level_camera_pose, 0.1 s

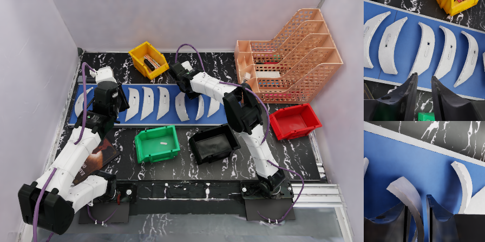R 89 896 648, 27 77 58, 83 -49 27, 16. L -223 736 505, -9 49 87, 96 -18 20, 17. Camera 946, 1 87 49, 100 -1 0
R522724412527577558583451527016 L444684376491549587596482520017

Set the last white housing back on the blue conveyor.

R523724411527578556582451528017
